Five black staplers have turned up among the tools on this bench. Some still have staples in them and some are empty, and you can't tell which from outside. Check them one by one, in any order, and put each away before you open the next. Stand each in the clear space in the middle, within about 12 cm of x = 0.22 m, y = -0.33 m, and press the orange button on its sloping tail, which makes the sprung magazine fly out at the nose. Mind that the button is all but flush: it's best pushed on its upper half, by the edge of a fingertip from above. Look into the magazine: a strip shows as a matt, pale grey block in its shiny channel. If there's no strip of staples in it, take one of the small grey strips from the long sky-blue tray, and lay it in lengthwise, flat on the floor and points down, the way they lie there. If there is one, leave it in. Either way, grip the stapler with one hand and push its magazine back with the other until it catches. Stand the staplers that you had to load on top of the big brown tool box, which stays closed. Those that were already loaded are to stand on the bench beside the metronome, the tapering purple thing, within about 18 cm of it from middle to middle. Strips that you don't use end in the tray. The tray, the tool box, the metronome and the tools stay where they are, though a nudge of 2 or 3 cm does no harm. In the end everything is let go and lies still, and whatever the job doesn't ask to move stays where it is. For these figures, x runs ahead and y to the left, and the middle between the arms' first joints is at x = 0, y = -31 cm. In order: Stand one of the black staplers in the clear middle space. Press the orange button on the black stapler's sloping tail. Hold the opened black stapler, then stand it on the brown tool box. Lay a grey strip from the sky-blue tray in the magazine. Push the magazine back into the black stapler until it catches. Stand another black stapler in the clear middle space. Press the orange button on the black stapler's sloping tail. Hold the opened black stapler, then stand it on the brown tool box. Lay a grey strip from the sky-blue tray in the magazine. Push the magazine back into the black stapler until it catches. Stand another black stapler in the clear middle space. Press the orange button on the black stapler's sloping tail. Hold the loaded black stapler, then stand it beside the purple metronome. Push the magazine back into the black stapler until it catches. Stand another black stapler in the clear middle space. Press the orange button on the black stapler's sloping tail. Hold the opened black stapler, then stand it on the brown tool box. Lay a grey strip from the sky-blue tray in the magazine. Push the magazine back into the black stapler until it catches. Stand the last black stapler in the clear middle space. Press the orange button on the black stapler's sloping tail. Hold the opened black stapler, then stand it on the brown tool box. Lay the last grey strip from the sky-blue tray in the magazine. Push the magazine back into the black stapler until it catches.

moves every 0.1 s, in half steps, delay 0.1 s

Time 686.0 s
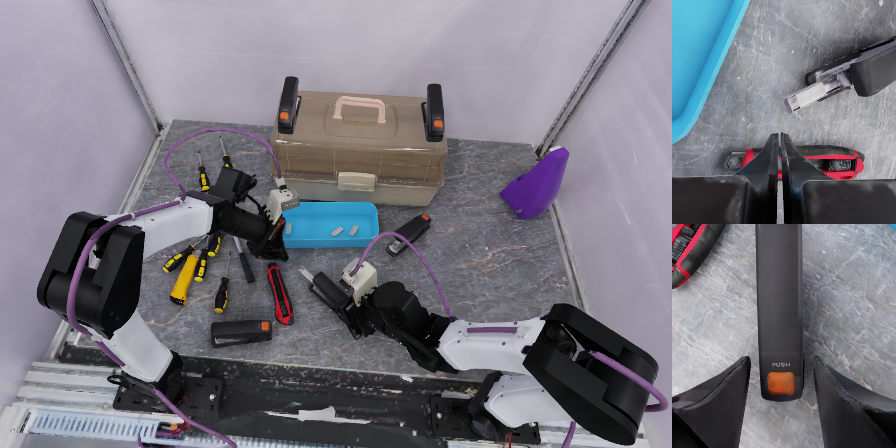C556 R508702333437551558568500574047 L478696360574567506541462417000

R474482526509500507500 L519518509484500505500
R479488521508500505500 L516516503490502503500
R481490519506500504500 L516516501
R485492517506500504500 L518516505
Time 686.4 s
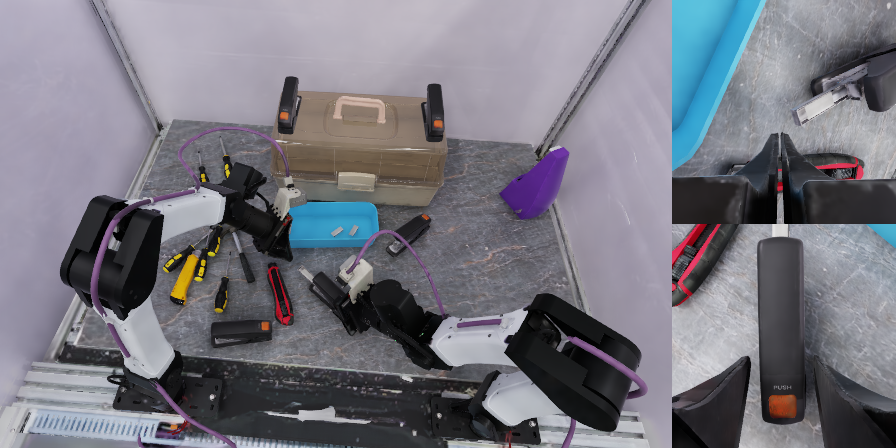C556 R506702335435548559568501574047 L480699361572570500543456421000

R485492517506500504500 L519514507
R485492517506500504500 L519512511
R485494517506500502500 L521512517
R487492517 L519508517
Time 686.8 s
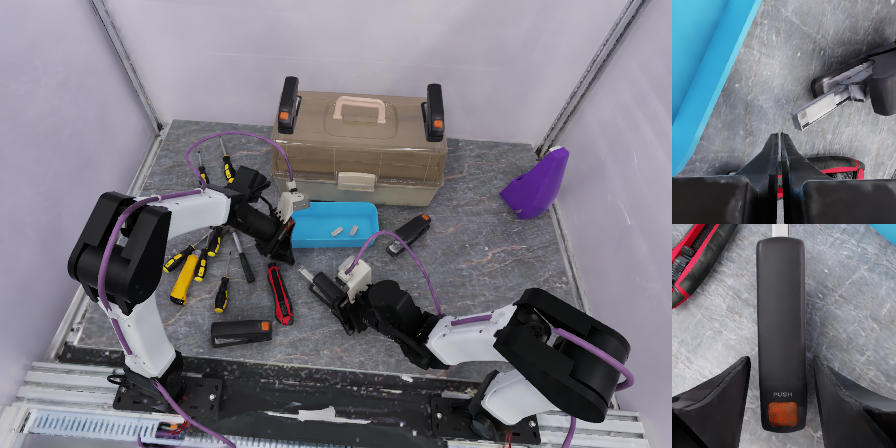C556 R505703335435548559568501574047 L480702360571570498543454422000

R487488515506500502500 L515504515
R489486513 L513498515
R491486513 L513498515
R491488511 L513498513
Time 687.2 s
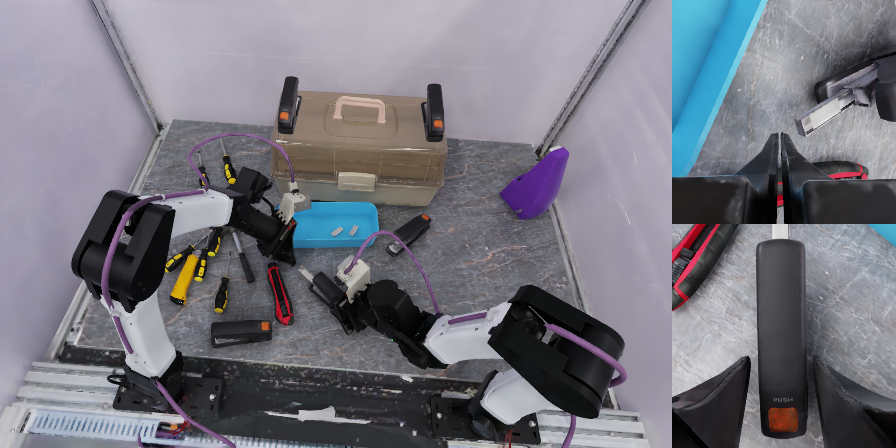C556 R504703336435548559568501574047 L481703360571570498543454422000

R491488511 L513498513
R493490511 L511498511
R496494506 L509496509
L504498506
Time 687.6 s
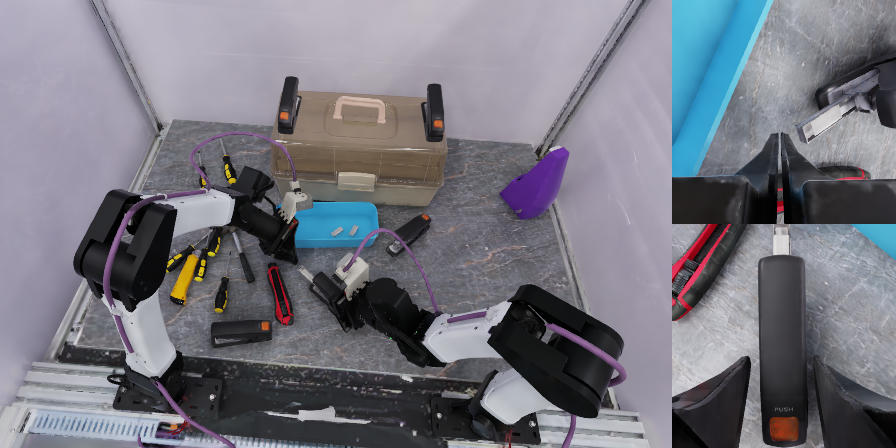C556 R503701337434546560568501574047 L482703361572570499542455421000

hold
hold
hold
hold
